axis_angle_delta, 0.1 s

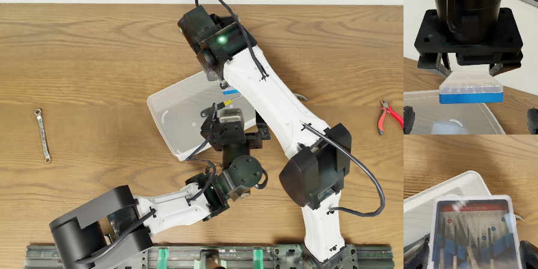R 440 -58 202, 47 -30 -83, 0 -94 34, 69. L 319 -50 225, 100 -3 -4, -2 -95 31, 90. Camera 30 25 903, 31 0 -95, 1 -100 0

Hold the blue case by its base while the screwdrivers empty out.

right position: 0.2 0.1 0.2; rotation: 0.35 -0.91 -0.23 0.7; gripper: 5.8
left position: 0.0 0.0 0.0; rotation: 0.49 -0.08 0.87 0.1
